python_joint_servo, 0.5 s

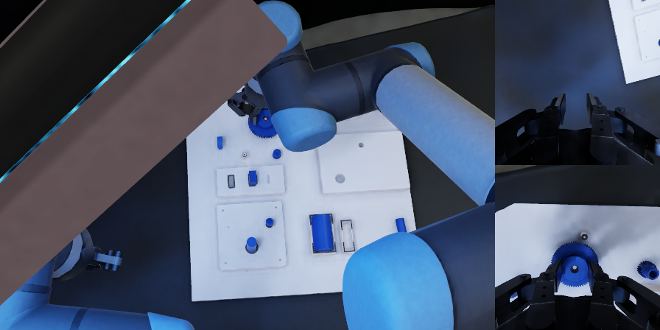R joints -178 -61 101 -130 -90 15, 603 -97 43, 0 0 -100, -23 -97 0, 31. L joints -202 -103 127 -119 -90 5, 407 226 198, 9 -4 -100, -46 -89 0, 27. Camera 186 61 1058, 31 -9 -94, -29 -96 0
right.servo_j([-3.108, -1.057, 1.763, -2.277, -1.567, 0.260])
right.gripper.move(0.031)
left.servo_j([-3.534, -1.806, 2.211, -2.076, -1.573, 0.082])
left.gripper.move(0.027)

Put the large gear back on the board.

right.servo_j([-3.128, -1.119, 1.737, -2.189, -1.567, 0.240])
right.gripper.move(0.000)
